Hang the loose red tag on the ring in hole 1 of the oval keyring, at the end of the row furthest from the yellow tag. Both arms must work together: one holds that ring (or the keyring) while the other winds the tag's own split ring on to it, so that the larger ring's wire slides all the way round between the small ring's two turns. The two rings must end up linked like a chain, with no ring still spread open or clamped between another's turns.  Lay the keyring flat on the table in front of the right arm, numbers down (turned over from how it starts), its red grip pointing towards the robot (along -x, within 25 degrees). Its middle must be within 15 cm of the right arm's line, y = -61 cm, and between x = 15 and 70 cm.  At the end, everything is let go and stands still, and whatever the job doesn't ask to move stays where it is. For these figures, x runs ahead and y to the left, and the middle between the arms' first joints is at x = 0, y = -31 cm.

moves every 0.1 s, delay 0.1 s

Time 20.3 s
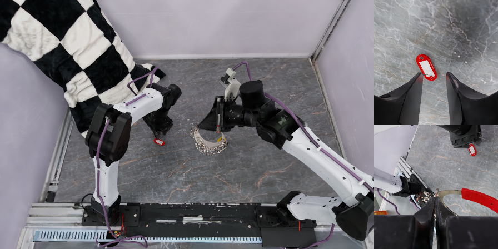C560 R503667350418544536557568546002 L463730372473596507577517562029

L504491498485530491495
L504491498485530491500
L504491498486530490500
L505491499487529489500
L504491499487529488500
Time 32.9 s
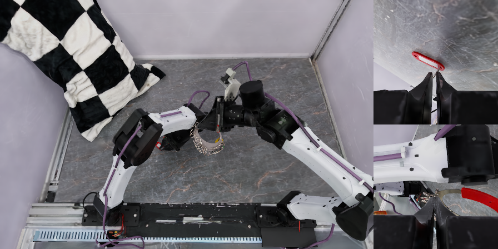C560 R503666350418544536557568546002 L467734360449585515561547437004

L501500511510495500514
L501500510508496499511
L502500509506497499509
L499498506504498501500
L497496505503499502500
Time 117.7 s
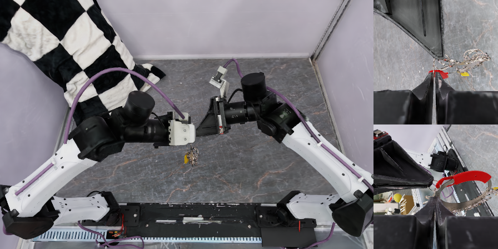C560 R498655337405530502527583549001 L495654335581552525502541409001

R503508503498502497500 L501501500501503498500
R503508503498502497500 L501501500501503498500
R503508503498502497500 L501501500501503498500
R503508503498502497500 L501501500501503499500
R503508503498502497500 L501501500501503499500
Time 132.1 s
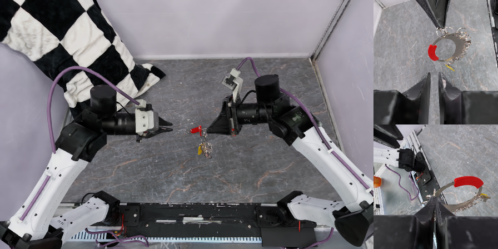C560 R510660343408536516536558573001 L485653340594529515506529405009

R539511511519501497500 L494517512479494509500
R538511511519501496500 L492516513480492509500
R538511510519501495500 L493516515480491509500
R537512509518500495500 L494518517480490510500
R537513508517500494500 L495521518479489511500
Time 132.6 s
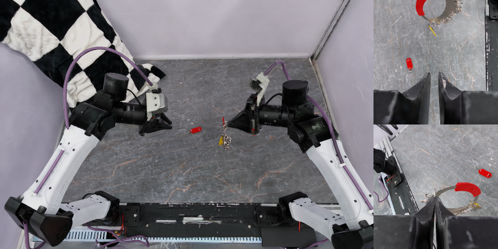C560 R526664350411533533544539581001 L483663347589544512511506401009

R537514507517500494500 L495521518480488511500
R536514506516500493500 L496521518480488512500
R535513506516500493500 L496522518481488512500
R534512506516500493500 L497522519481488512505
R533513506515500493500 L498524519481488512505
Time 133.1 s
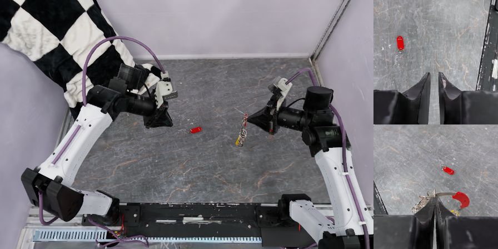C560 R542667356417530548554517583001 L483673355580559510523485404010

R533513506514500493500 L499524519481488513505
R532512506514500493500 L500525519482488513500
R531512506514500493500 L501526518482488514500
R530513506514501492500 L502527518482487514500
R518508503511499495500 L504528517482488514500
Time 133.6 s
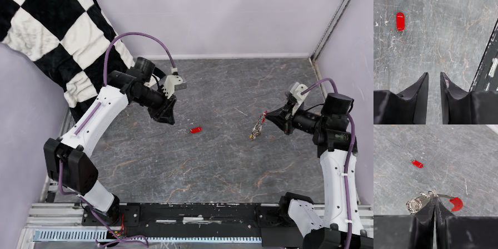C560 R556671361424529559561498579001 L483684363570571505537471412014

R507503500507496497500 L506529516482488514500
R498498498505495499500 L507530516482489515500
R496497497503495500500 L508531516483489516500
R496497497502496501500 L509532516483489516500
R496498497501496501500 L509533514483489517500
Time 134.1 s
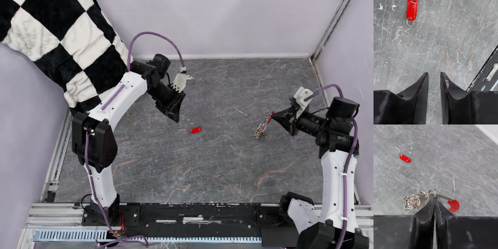C560 R561674363427528563562488578001 L485699373555584496554461426014

R496498497500497502500 L509533513483489517500
R498499498 L509534513483489517500
R499500498 L505523505486491513500
L504521501487492514505
L503517499487492514505
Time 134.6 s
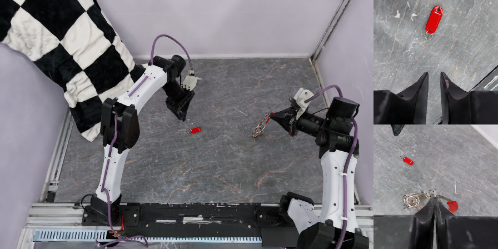C560 R560673362425526560559487579001 L489713382542590487567460438014

L506514501489493513500
L504518497490495510500
L499517490491496508500
L497511489493497506500
L500506493496498504500
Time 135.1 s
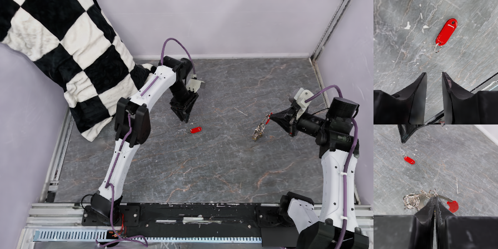C560 R560674362424526560559489580001 L491722385533592481575462446019

L500508492496499503500
L500511492496499503500
L500513492496499503500
L500513493496499502500
L501513494497499502500
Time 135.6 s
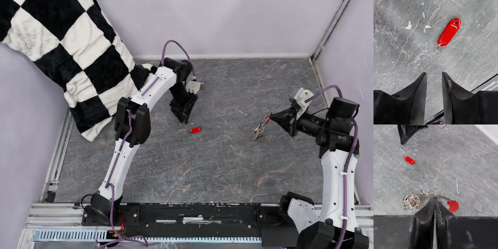C560 R560674362424526560559489580001 L490724384532593480576462447019

L501510494497499502500
L501507494498499502500
L501504495
L501503494498499502500
L501500495
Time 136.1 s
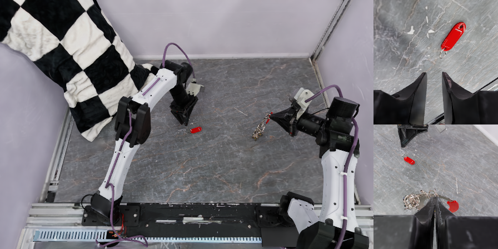C560 R560673362424526560559489580001 L490727384532593479576462447019

L501500494498499502500
L501500494498499502500
L501500495
L500500496
L499500498
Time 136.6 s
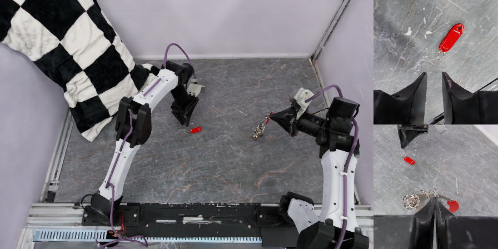C560 R560673362424526560559489580001 L491727384531593479577463448019

L498500499
L498500499
L498500499
hold
hold
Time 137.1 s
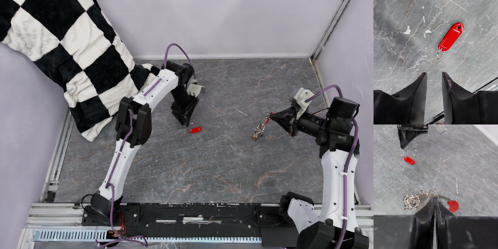C560 R560673362424526560559489580001 L491727383531593479577463448019

hold
hold
L500499499496501496500
L500499498493501492500
L502498498491501488500
L502497501490501485500
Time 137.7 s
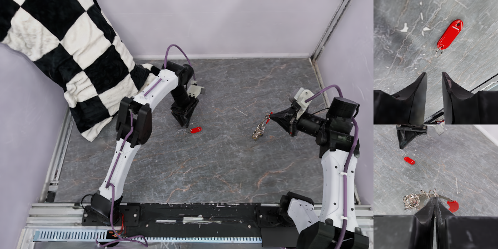C560 R560673362424526560559489580001 L491728382531592475577460450019

L503495504491500484500
L504493504492500483500
L505493501492500483500
L506492500493500482500
L506492502494500481500
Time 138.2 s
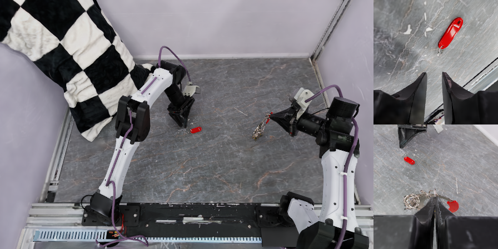C560 R560673362424526560559489580001 L490729382543583466572445457019

L506492503494499481500
L506494503494498482495
L506496503494498482495
L507498502496498486500
L508501501498499489500
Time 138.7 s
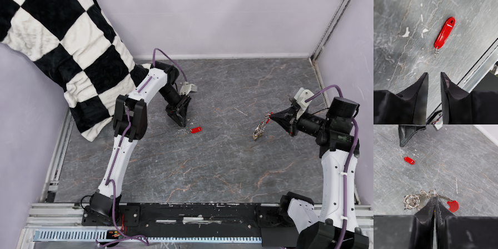C560 R560673362425526560560489580001 L490729383556574462564432463015

L509503499499500492500
L510505499500500493500
L511504501501500493500
L511504500501500494500
L511503500501500494500
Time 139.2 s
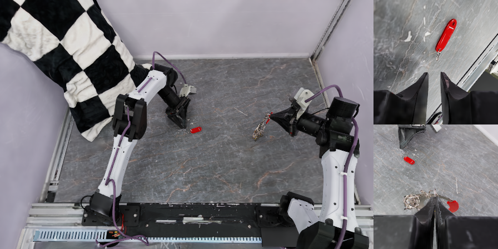C560 R560673362425526560560489580001 L490731382559571461562430466014

L511502498501500494500
L511500498501500494500
L511496500501500494500
L511492502502500494500
L511490503502500494500
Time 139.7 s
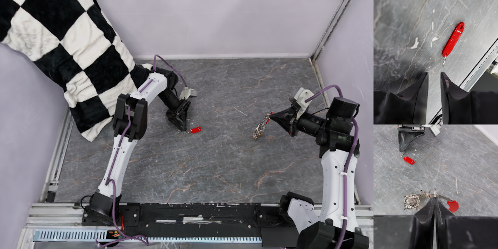C560 R560673362425526560560489580001 L490735381558570460562429466014

L511490503502500494500
L510490503502500495500
L507492503502500496500
L504493504502500497500
L502494504
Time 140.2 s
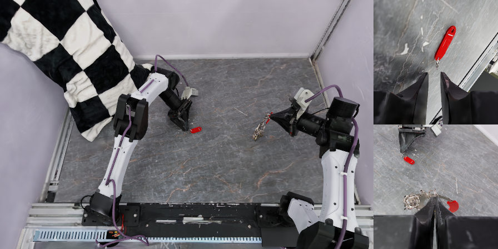C560 R560673362425526560560489580001 L493733381561568460559427466014

L500496503
L499498501
hold
L498499500
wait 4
L500499501
L501499503
L502499504
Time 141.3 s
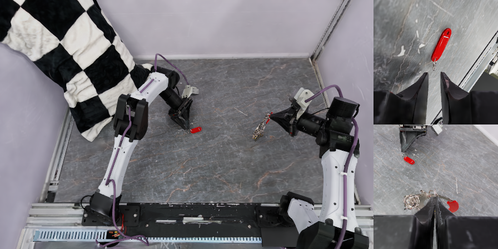C560 R560673362425526560560489580001 L493732382562568461558426465014

L502500504
L502506499
L501511496496500502500
L501514494495500503500
L502515493495500502500
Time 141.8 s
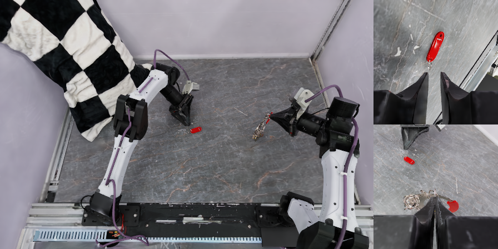C560 R560673362425526560560489580001 L494729384564568464557427462014

L502515493495500502500
L501515493495500502500
L502515493495500502500
L501515493495500502500
L501515494496500502500
L500514495496500502500
L500511497497500502500
L500505499
L500500501
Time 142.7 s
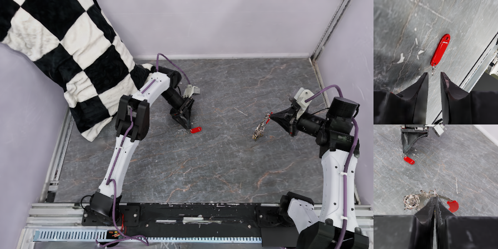C560 R560673362425526560560489580001 L495733382562568460558426465014

L500496502
L500496502
L500496502
L500496502
L500496502
L500496502
L500496501
L499497500
L499498500
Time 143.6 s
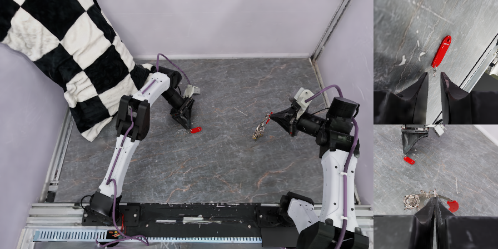C560 R560673362425526560560489580001 L495733383562568461558427465014

L499498500
L499499499
L500500498
L500500497
L500501496
L500501496
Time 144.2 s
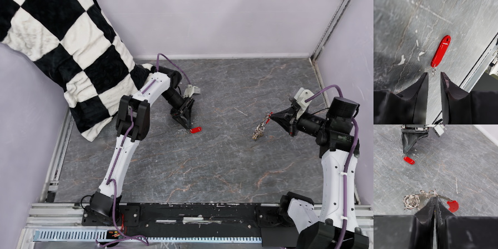C560 R560673362425526560560489580001 L495733382562568460558426465014

L500500497
L501498500
L501496501
L501496501503500499500
L501496501503500499500
